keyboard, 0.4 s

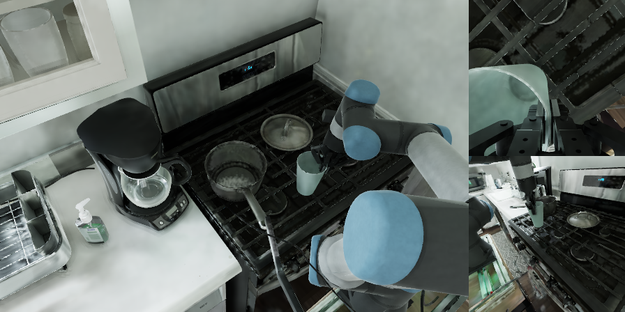R 272 822 671, -12 99 0, 99 12 -9, 4. Camera 991, 0 75 66, 100 0 0

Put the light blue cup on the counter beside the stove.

> a1 r1 x4
